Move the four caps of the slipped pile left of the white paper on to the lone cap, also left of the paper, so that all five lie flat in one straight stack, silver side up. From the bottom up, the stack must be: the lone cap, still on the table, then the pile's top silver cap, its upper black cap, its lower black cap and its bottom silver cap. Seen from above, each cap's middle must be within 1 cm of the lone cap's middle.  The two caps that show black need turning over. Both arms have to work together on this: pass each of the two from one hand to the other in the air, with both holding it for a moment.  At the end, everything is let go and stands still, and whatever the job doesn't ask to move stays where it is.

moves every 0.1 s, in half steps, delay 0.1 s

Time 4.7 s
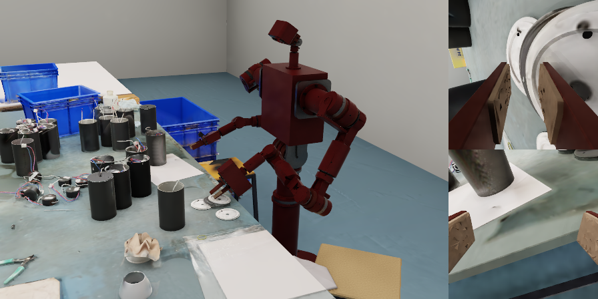C520 R458696809413537469480531593074e589670859 L490696669421557477555582516018e574675622

L519504512
L515504511499506502500e526510498
L519504512500516506500e538508480
L523506513500520506500
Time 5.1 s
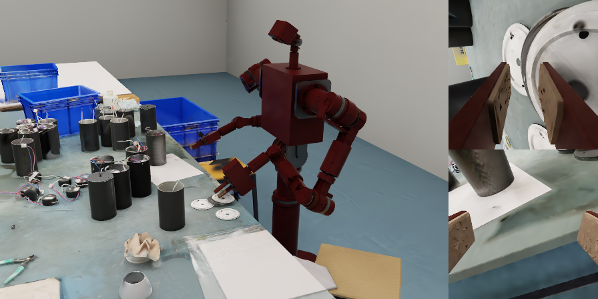C520 R458696809413537469480531593074e589670859 L494696672418554480552584514019e578677623

L523506513498520506500
L523504513498514508500
L526504512500508508500
L525504514499508510500e541510496
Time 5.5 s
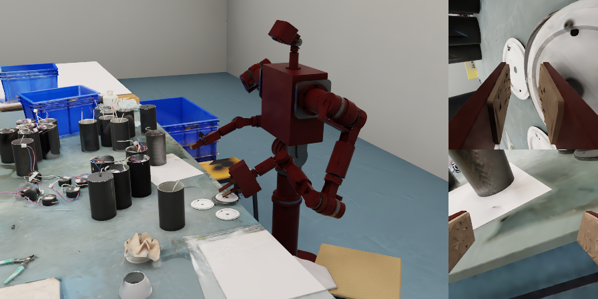C520 R458696809413537469480531593074e589670859 L499697675414549489548587507019e585677618

L518502510498506508500e537510501
L520502510500498508500
L523502513499490510500
L525502514498488512500
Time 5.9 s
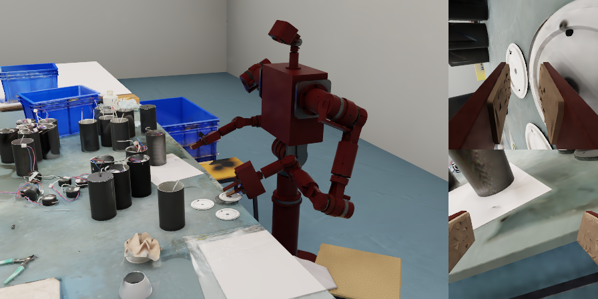C520 R458696809413537469480531593074e589670859 L503696677410542487541591506019e590679619

L521502513499492510500
L512490508
L505478504
L502478501e513506512
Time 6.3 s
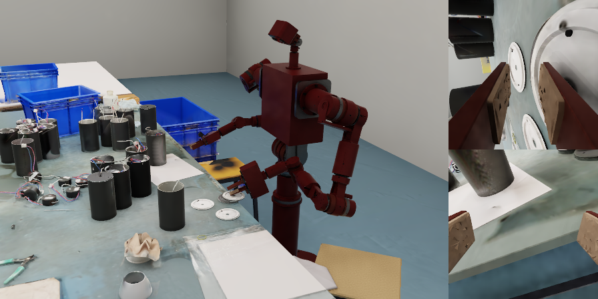C520 R458696809413537469480531593074e589670859 L506695678409538484538592506019e593682623

L511484504500500506509e527508508
L524490505498500512509
L528492504498500514500
L516496501500500508500
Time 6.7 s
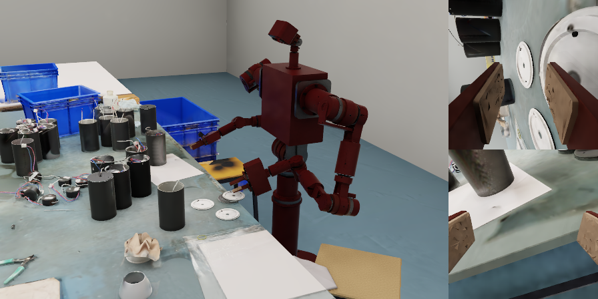C520 R458696809413537469480531593074e589670859 L509692680407532484531595506028e597682624

L516500501498500508500
L524500503496500513500
L528500504498500514500
L518502501500500508500e527502502
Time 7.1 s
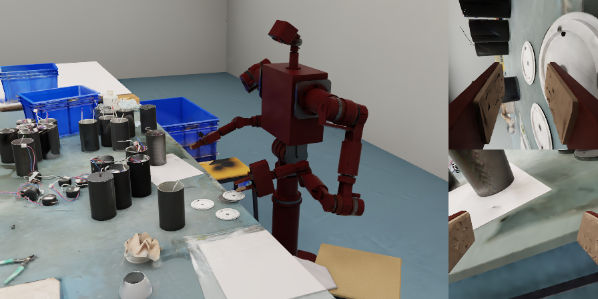C520 R458696809413537469480531593074e589670859 L514692680404524484523597505028e601683623

L518504501497500510500e524502503
L524504503496500513500
L528504504498500514500
L518502501500500508500
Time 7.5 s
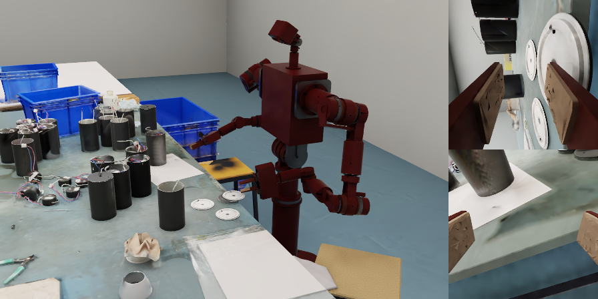C520 R458696809413537469480531593074e589670859 L519693681403515483514599503028e604683623

L516506501498500508500
L520508502496498511500
L520508504496500511500
L518506503499500510500
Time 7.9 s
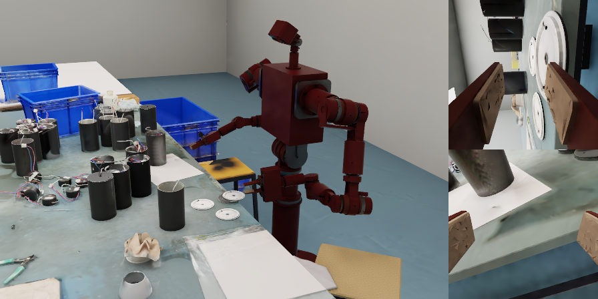C520 R458696809413537469480531593074e589670859 L522694681402508483507600501028e606683624

L512504502500500506500
L508508502499500504500
L506512500
L506510502499500504500
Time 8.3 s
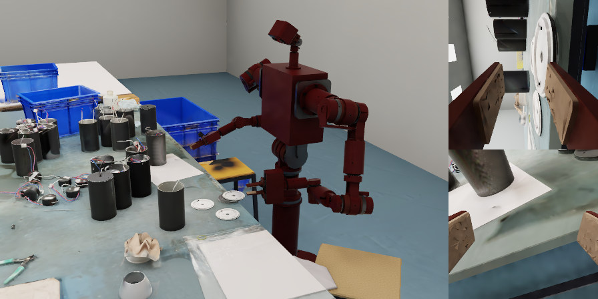C520 R458696809413537469480531593074e589670859 L524696681402504482504600501028e607683624

L506510502
L506508500499500504500
L506508500
L506508502499500502500
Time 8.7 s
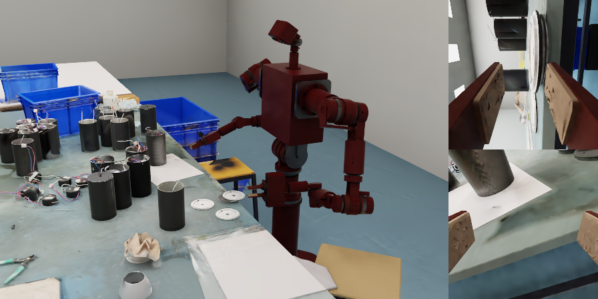C520 R458696809413537469480531593074e589670859 L526699681402501482502600500028e608683625

L504504501
L500504500
L498506499
L496506499
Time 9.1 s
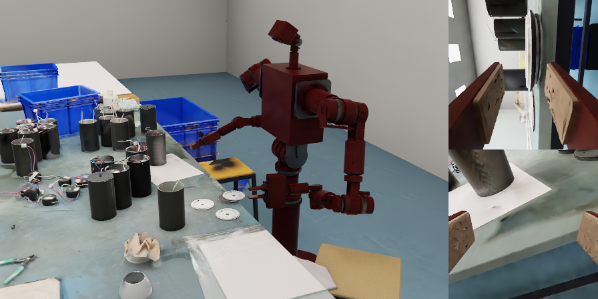C520 R458696809413537469480531593074e589670859 L526700681402501482501600499028e608684625

L496504501
L497504501
hold
L498500499
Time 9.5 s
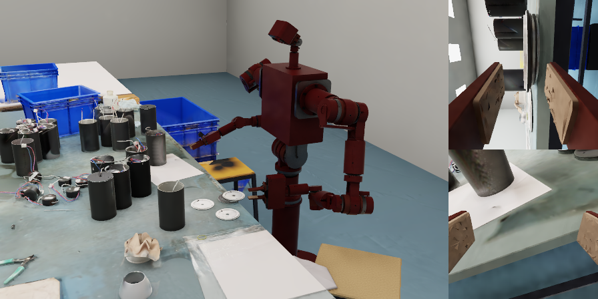C520 R458696809413537469480531593074e589670859 L526700681402501482501600499028e607684625

L496500499
L494502498
L494502498
L496500501
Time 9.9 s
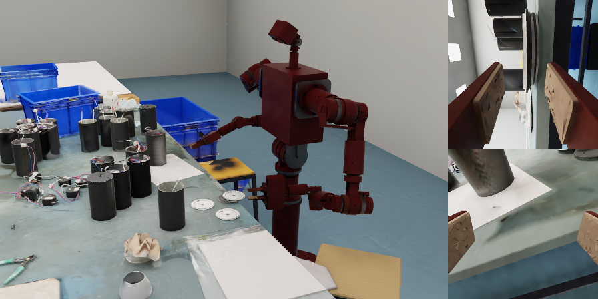C520 R458696809413537469480531593074e589670859 L525701680402500482501600499028e607684625

L496500501
L494500498
L494502498
L496502499
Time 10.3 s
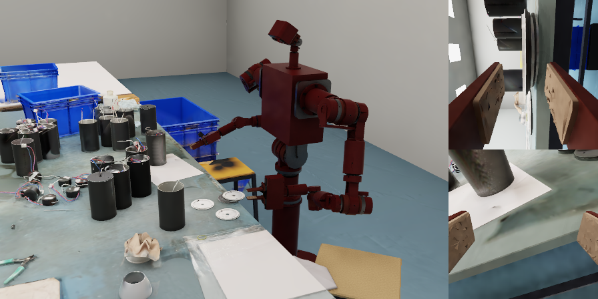C520 R458696809413537469480531593074e589670859 L524701680402500482501600499028e606684625

L498500499
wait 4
L496500501501498503500
L493500502499496502500
L493500502
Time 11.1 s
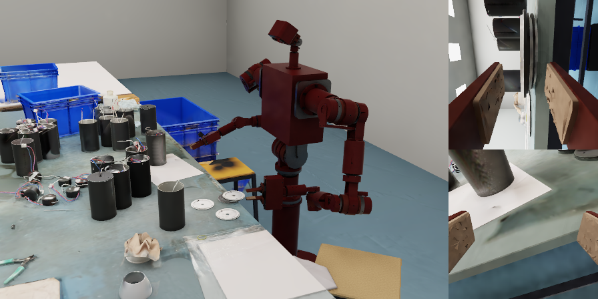C520 R458696809413537469480531593074e589670859 L523701681402500482500600500028e606684626

L495500503500496500500
L495500503
L495498503
L496500501500498500500
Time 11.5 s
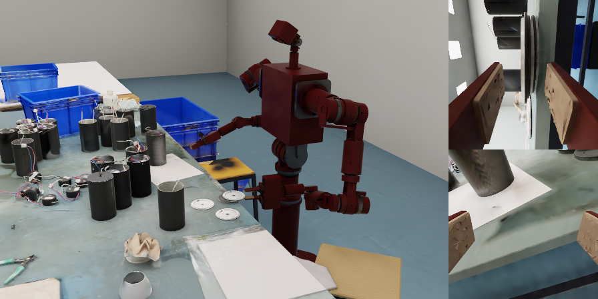C520 R458696809413537469480531593074e589670859 L522701681402500480500600500028e605684628

L496500501500496500500
L496500501
hold
L497500501500498500500
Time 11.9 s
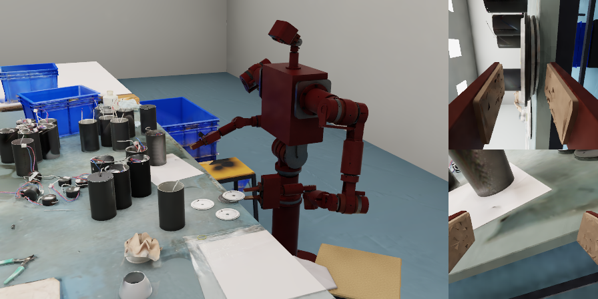C520 R458696809413537469480531593074e589670859 L521701682402500478500600500028e604685630

L496498501500496500500
L496498501
L496500501500498500500
L495500503500496500500
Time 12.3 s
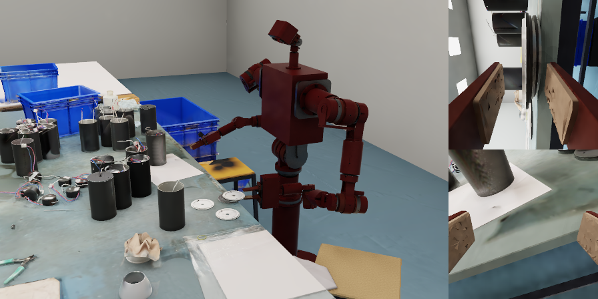C520 R458696809413537469480531593074e589670859 L520701682403500476500600500028e604685631

hold
L499500502500500500472
L500500500500500500472
hold
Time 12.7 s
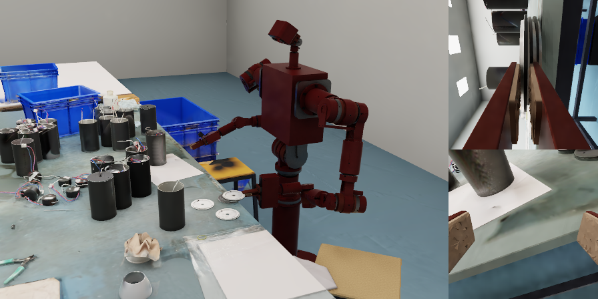C520 R458696809413537469480531593074e589670859 L520701682403500475500600500005e604685632

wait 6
L500488500
L500476500
L501480498
L501478498
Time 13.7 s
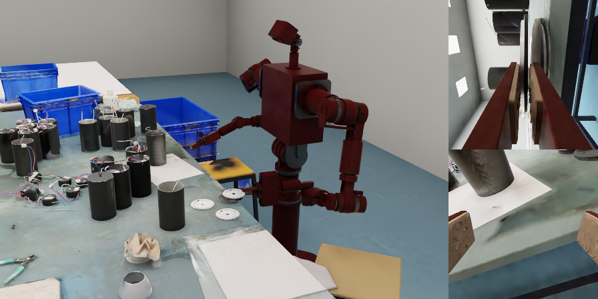C520 R458696809413537469480531593074e589670859 L520698683403500475500600500005e604685632

L500474500
L500478500
L500490500
hold
